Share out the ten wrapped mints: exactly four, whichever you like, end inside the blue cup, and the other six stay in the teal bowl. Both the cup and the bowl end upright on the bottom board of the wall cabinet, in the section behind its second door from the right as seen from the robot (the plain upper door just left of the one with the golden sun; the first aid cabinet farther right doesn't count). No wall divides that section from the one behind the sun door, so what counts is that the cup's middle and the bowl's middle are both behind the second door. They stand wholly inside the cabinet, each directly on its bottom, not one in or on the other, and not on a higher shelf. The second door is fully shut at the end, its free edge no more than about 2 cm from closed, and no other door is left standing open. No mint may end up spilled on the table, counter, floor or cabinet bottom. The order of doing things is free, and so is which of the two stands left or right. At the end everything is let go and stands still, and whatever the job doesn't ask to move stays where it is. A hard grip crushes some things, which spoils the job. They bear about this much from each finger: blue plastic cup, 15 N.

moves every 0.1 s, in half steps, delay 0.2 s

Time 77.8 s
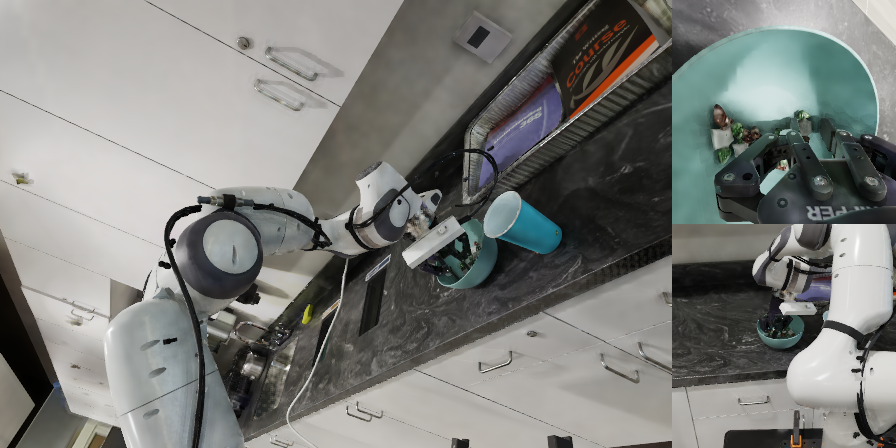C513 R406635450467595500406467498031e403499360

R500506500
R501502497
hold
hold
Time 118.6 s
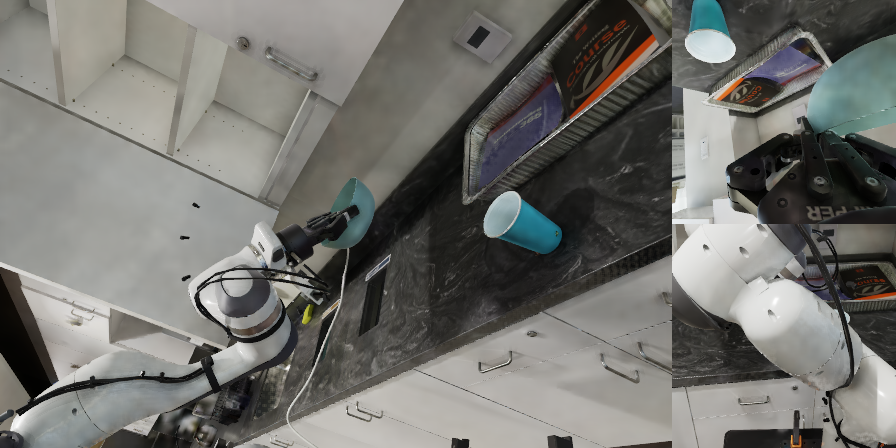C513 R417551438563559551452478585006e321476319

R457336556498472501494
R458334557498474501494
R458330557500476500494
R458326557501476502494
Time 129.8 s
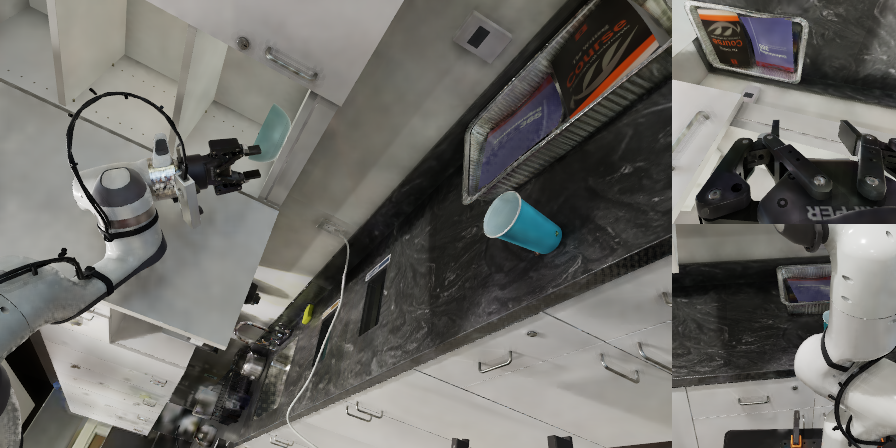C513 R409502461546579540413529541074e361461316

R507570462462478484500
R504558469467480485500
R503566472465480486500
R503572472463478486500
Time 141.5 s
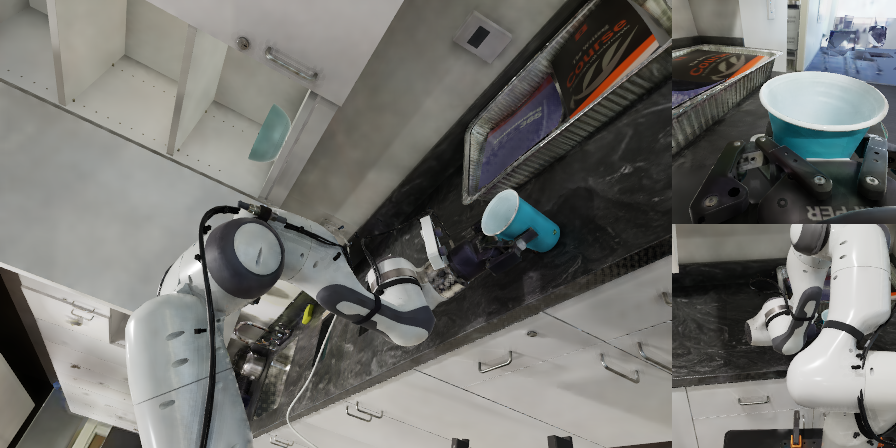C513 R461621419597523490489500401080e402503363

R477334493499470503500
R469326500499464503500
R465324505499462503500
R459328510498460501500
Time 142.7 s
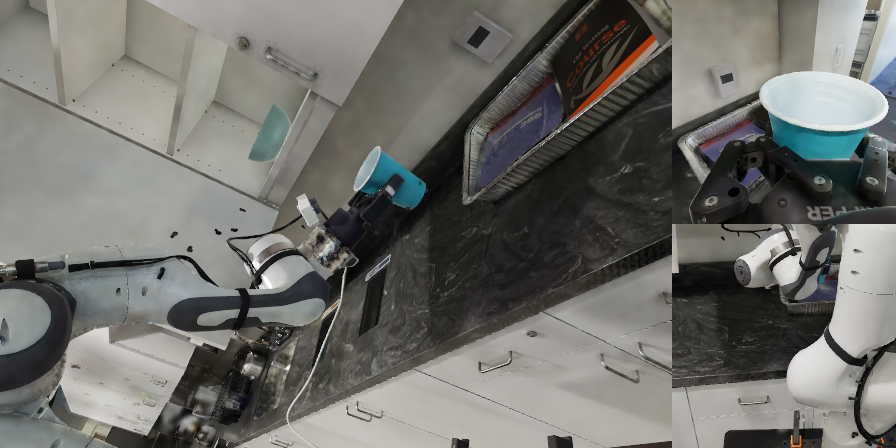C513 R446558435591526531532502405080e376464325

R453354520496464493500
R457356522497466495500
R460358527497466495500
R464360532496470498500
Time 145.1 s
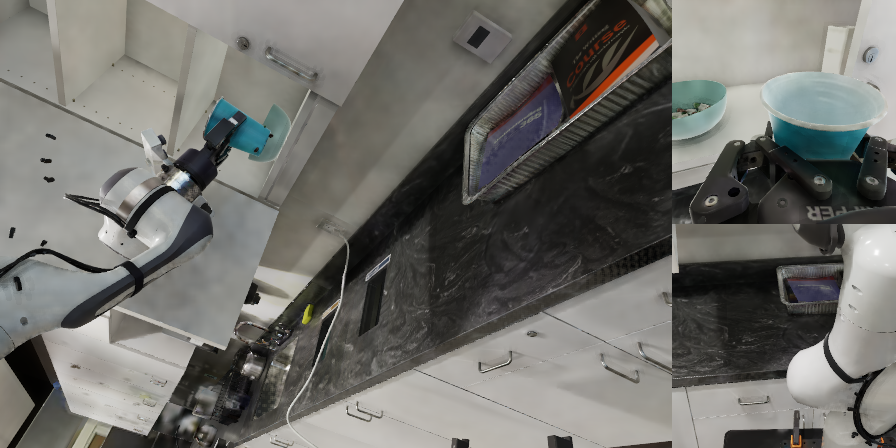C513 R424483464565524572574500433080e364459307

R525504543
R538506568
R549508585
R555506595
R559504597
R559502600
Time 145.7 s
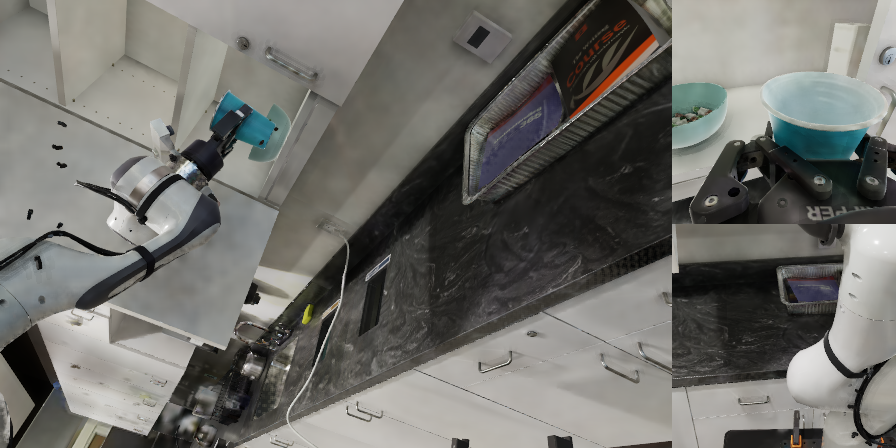C513 R428484471564526572574501433080e368460313

R557500601
R542496582501504494500
R542494582501504494500
R543492584502504496500
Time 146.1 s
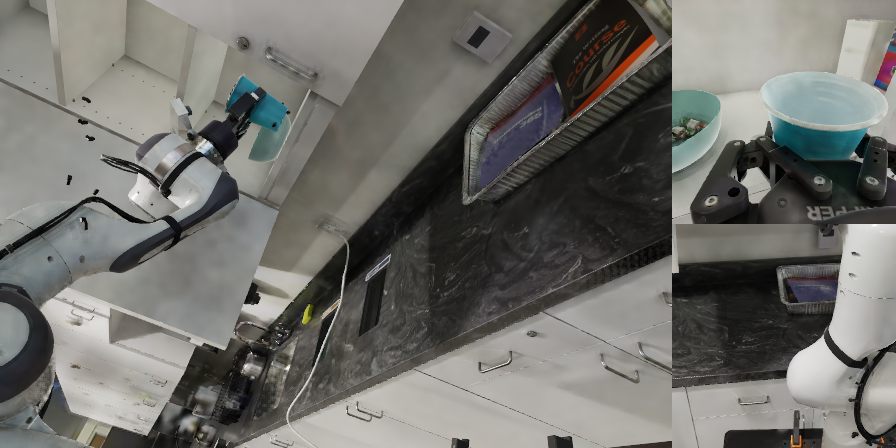C513 R436486484564526572575501433080e377464325

R548492591502504496500
R540492574
R541504576
R542512578
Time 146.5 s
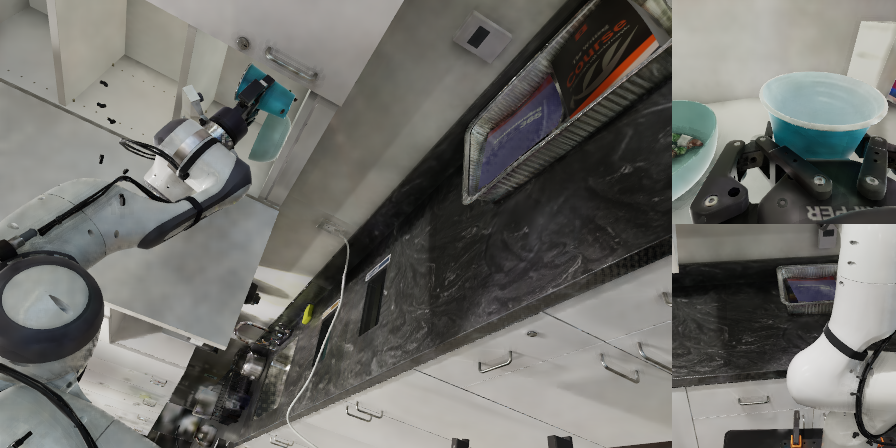C513 R442486494564526572575500434080e384469335

R534520561
R525526543
R515526524
R511520510502504496500
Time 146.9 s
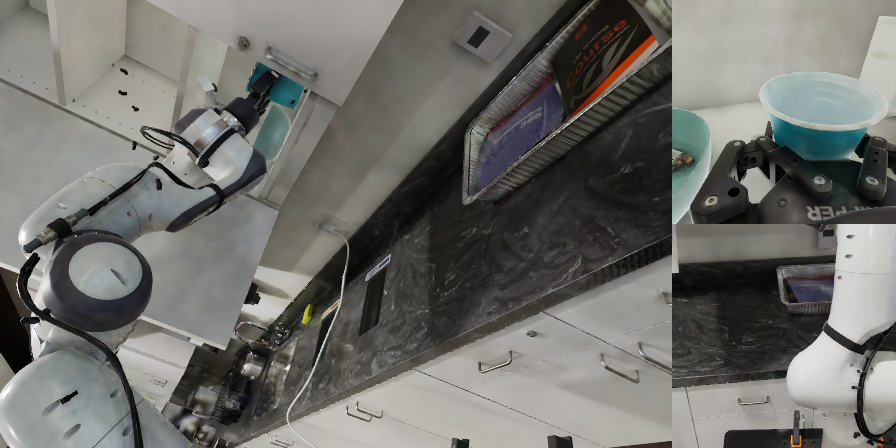C513 R446490504564526572575500434080e389475344

R507516503505506497500
R506516498505506497500
R505510497506506498507
R505504497504506500507
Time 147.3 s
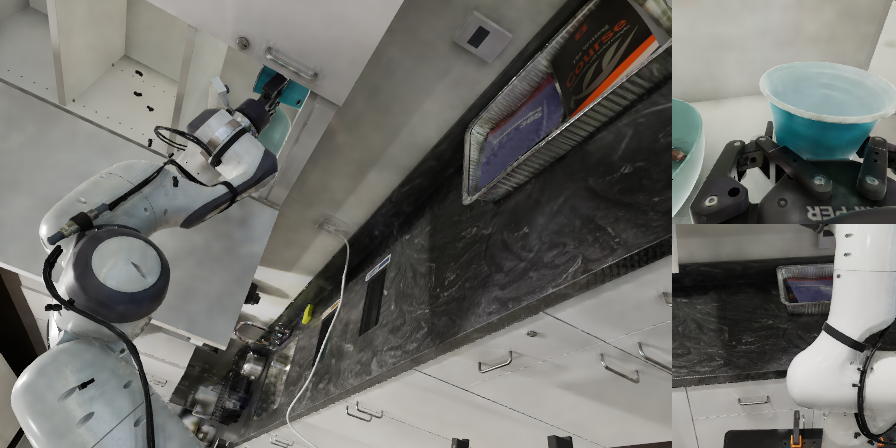C513 R447495506564526572575499434080e390478347

R506498494504506500506
R505494492504504500500
R505494492504504500500
R505494492504504500500
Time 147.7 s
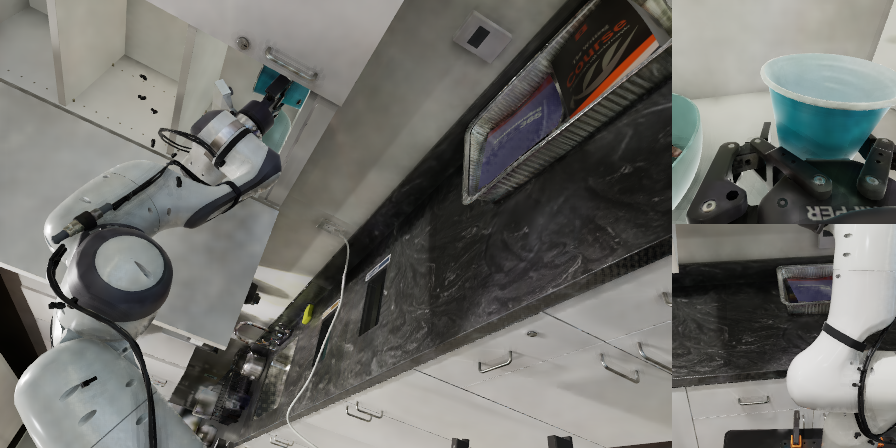C513 R447497507564526572575499434087e390479347

R503494493504504500500
R503494493
R501496494
R501496494
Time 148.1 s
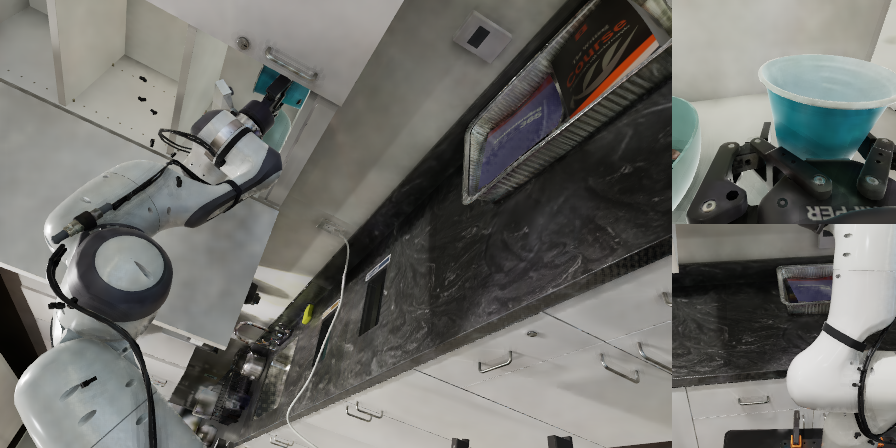C513 R448497507565525572575500433087e390478347

R492498484
R486502471
R475504457
R466506443
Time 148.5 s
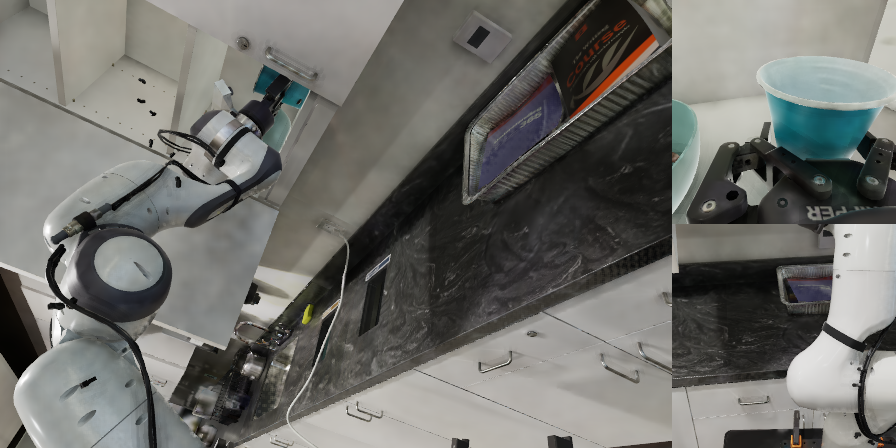C513 R448496506565524572574500433087e390478347

R454502427
R442500416
R441498414
R434494411
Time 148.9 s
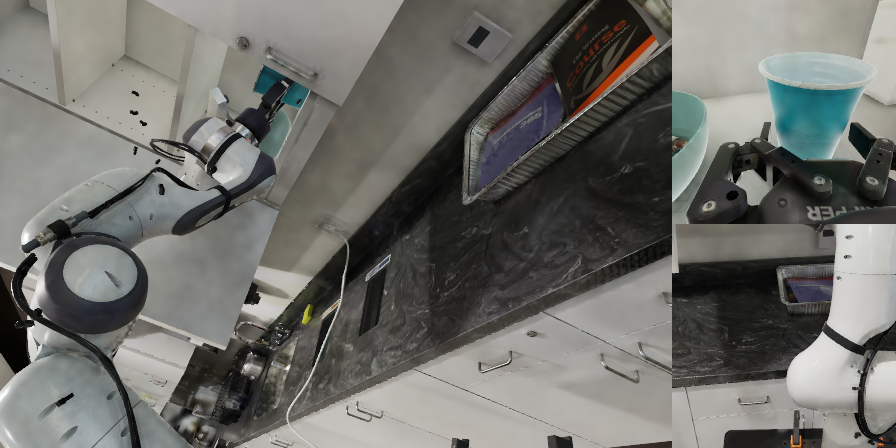C513 R444496501565523572574501433087e387473342

R432490411
R429488410
R444492426
R442492428
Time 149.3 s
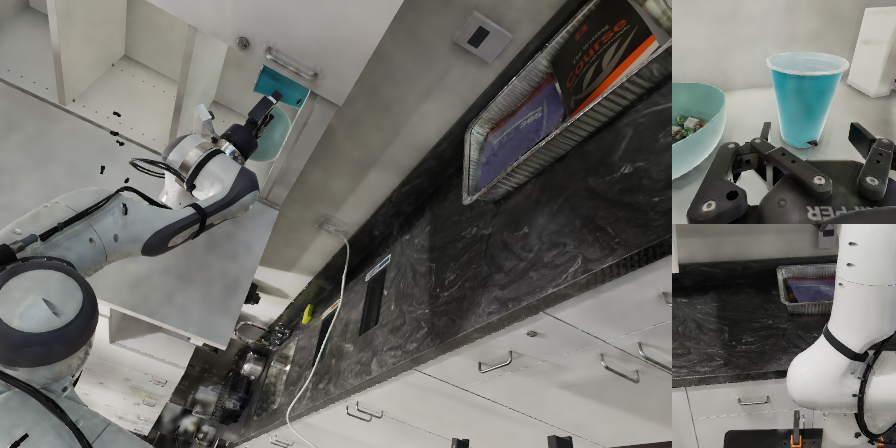C513 R434493491565523572574501433087e380467332

R440492427
R433490424496500505500
R443492436495500503500
R441490433493498504500
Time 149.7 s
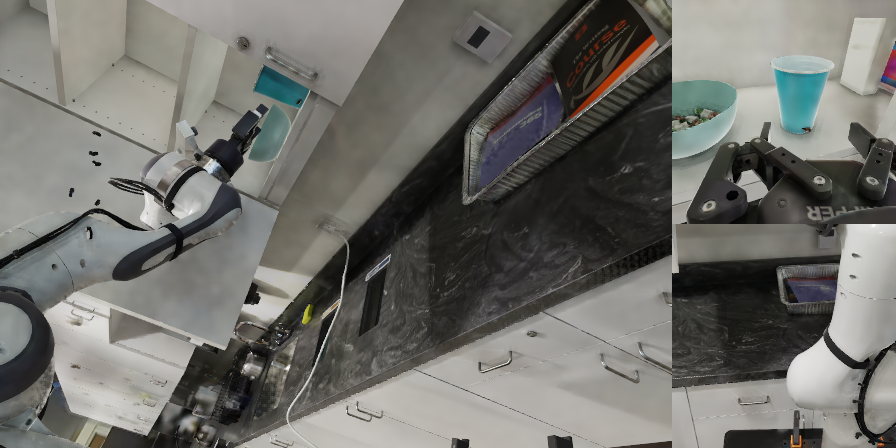C513 R427490483565522572574500433087e375463324

R437490431492496503500
R430486426490494504500
R438490440491494501500
R436488436489492502500
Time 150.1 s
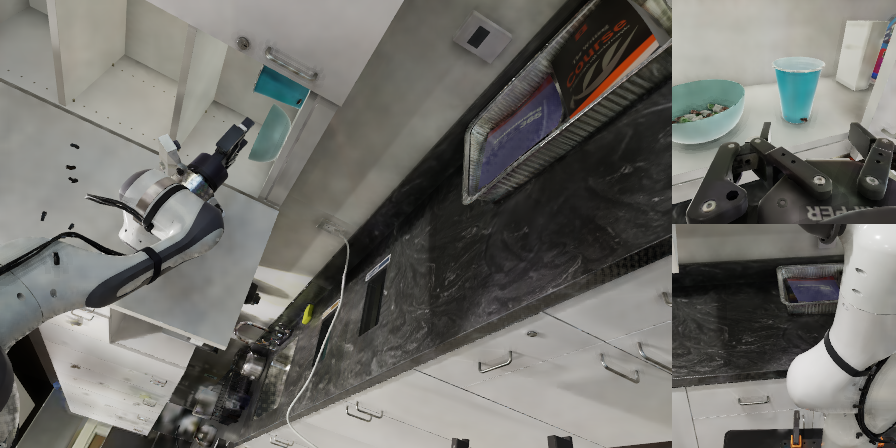C513 R419486474565524573574502433087e368460314

R437490438489490502500
R438492440489488505500
R442492446490486504500
R458496460491488501500
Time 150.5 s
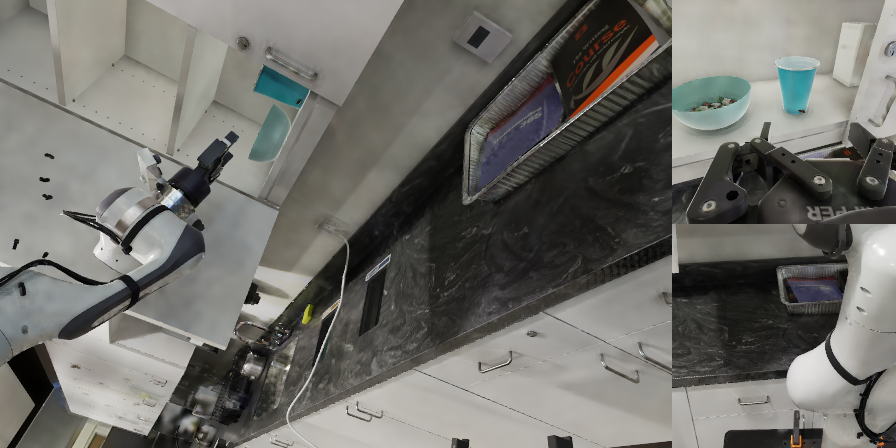C513 R411483465564526573575502434087e362459305

R464500469491488501500
R467502474491488501500
R468502480492488503500
R469500481494490502500
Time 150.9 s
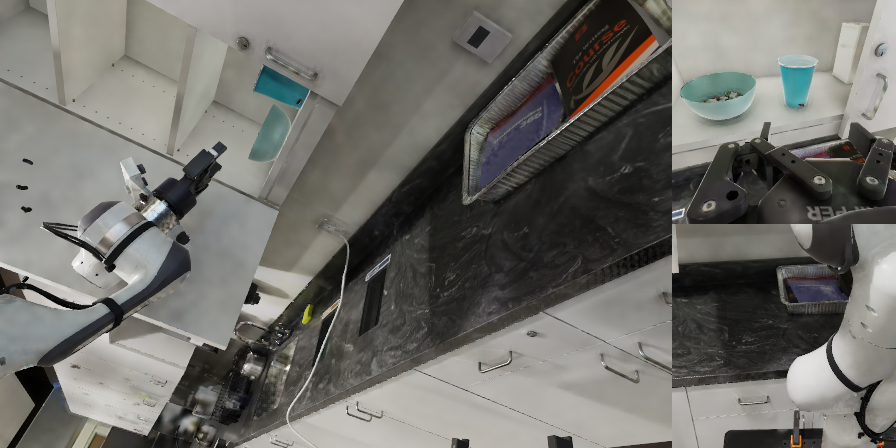C513 R406480459562527574576501436087e359459298

R472500485494490502500
R473502487494490502500
R474502488494490502500
R474502488494490499500
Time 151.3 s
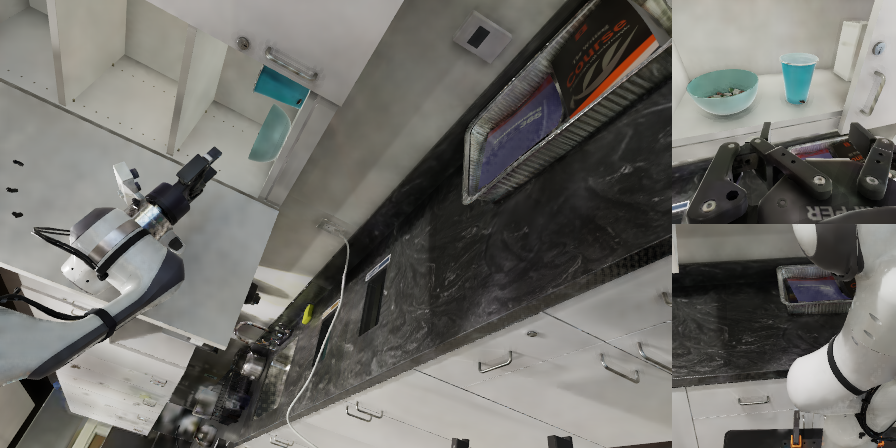C513 R403479456560529574577502437087e357459294

R477502493494490499500
R479504497494490499500
R484504501496492500500
R485506502496492500500
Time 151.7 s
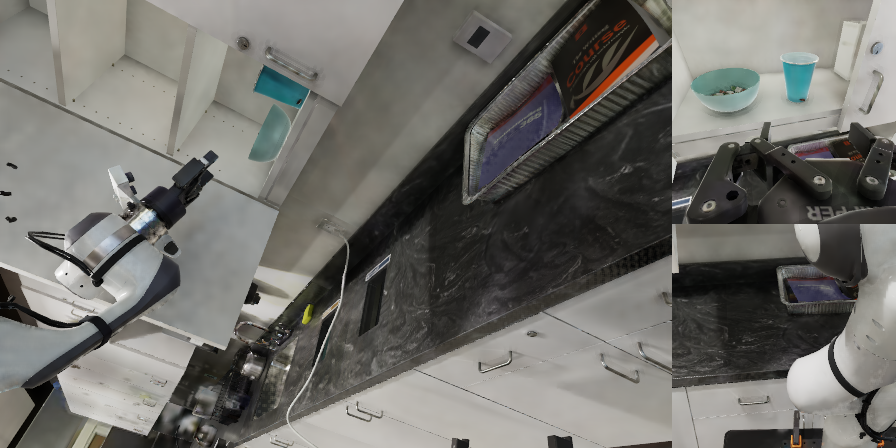C513 R401479454560529575578501437087e357460291

R486506504496492500500
R486506504496492500500
R489504505496492500500
R494502502497494499500
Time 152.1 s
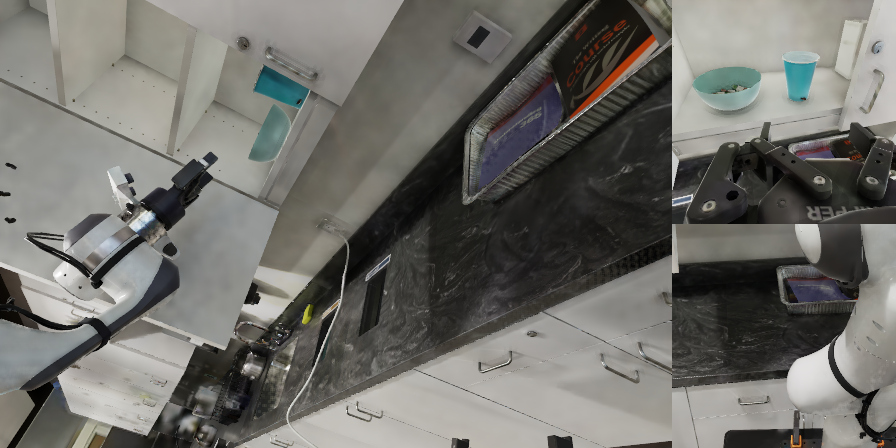C513 R400479454559530575579501438087e356460291

hold
hold
hold
hold
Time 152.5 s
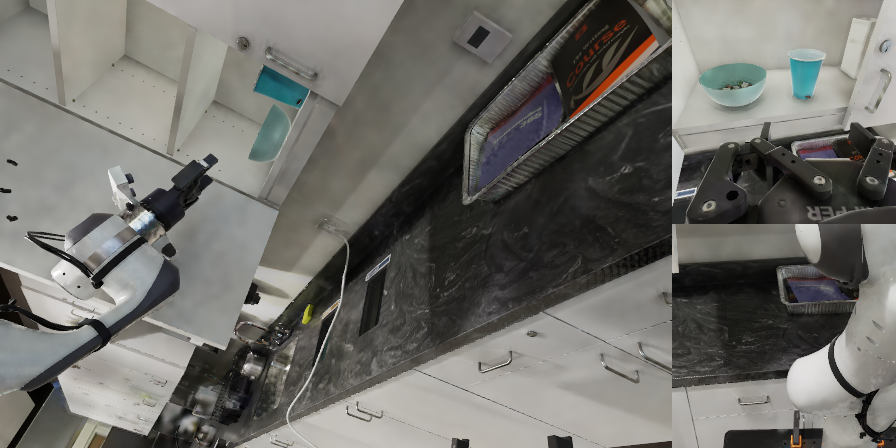C513 R399480454556531577581500441087e356460291

hold
R485498481500500500460
R468496461498498501460
R448494440498498501460
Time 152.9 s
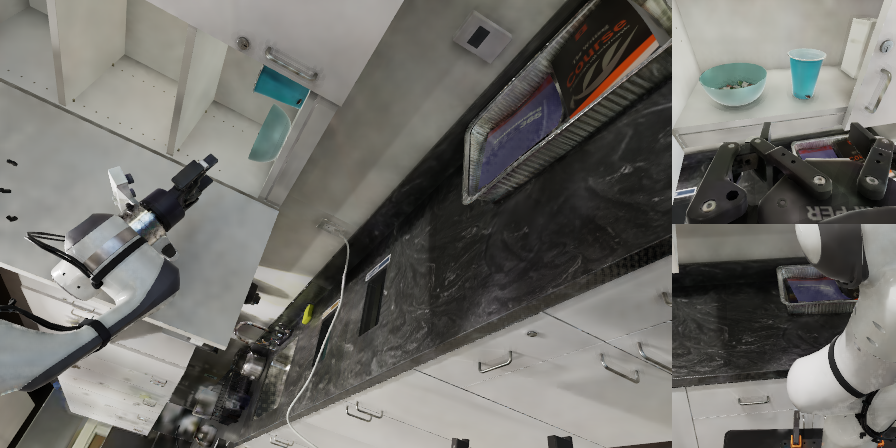C513 R399480454556531577581500441086e356460290

R434492426497496499460
R432494415497498499460
R455498432497500499460
R458500430497502499460
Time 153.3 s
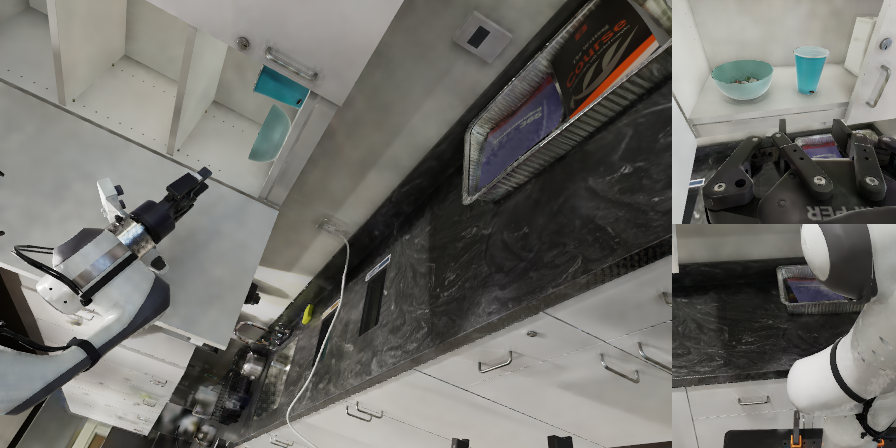C513 R392478448553532578583501444051e354461283

R458502430496502500462
R449502423496500500472
R457502432496502500481
R455500429496502500491
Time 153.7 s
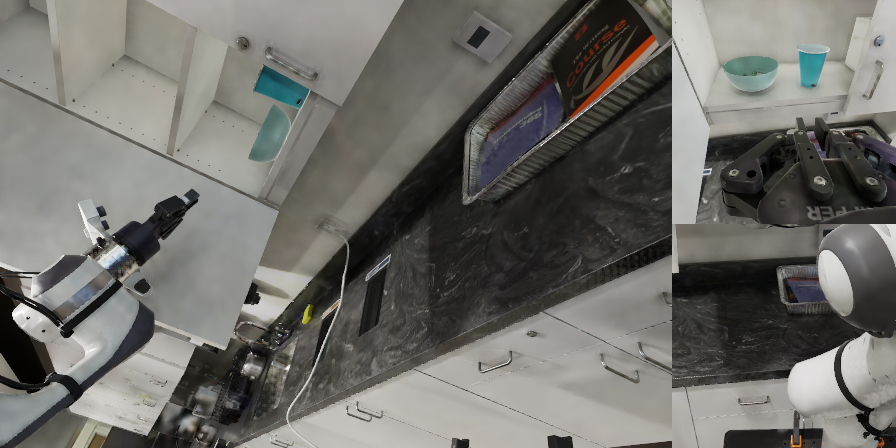C513 R384477439552532579584501445013e352465273

R453500426496502500500
R447500420496500500500
R457500432
R455498429497500499500
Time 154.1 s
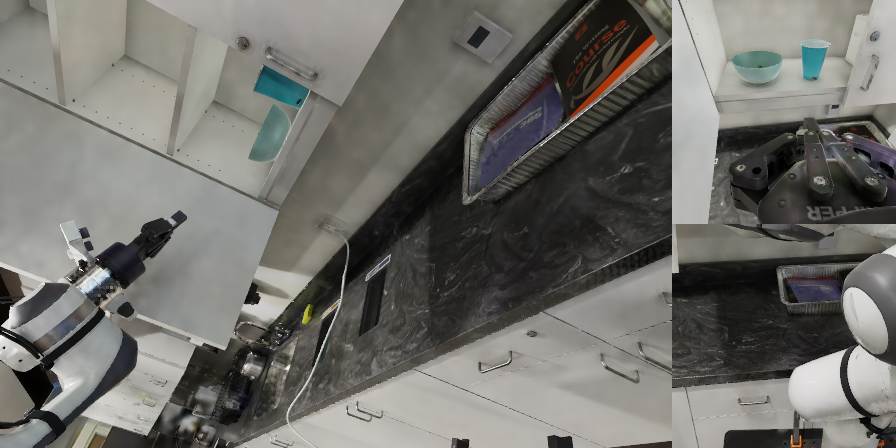C513 R376477430550533580585501447000e353469263

R453500426
R445498421496500500500
R454500435
R452498431494500499500
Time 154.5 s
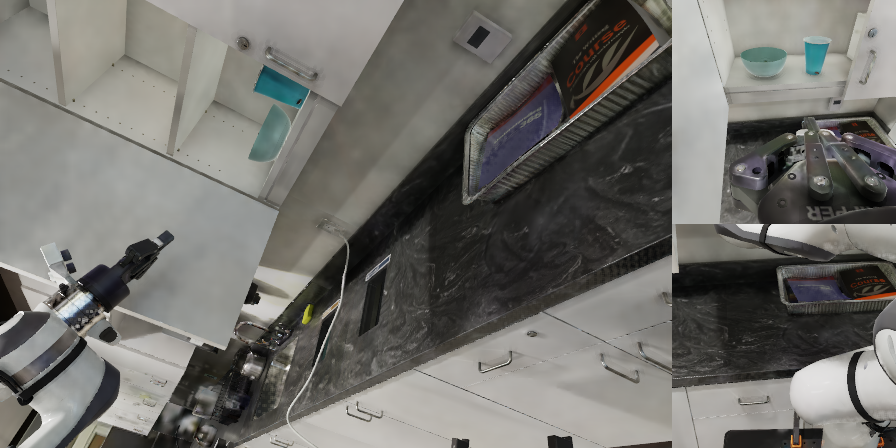C513 R368476420548534581586501449000e355474254

R451498429
R442498423494500499500
R454496435
R447496439
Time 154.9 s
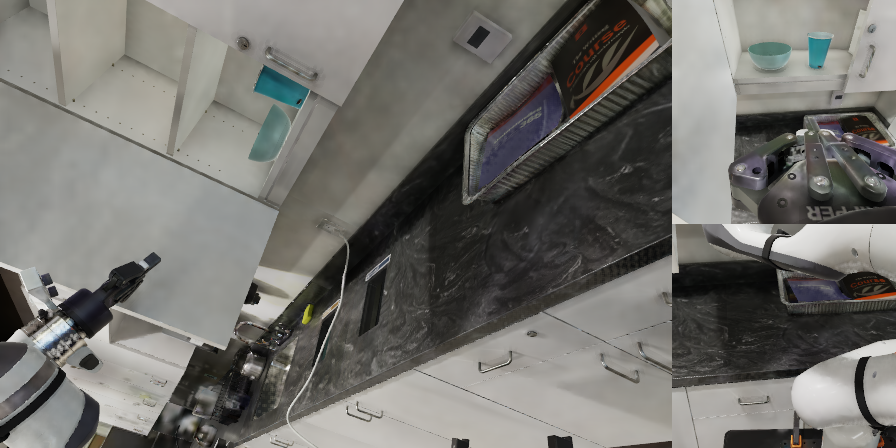C513 R361476412546535581587501450000e358478248

R442496442497506499500
R429496441496508500500
R441494452497508499500
R434488466498512501500
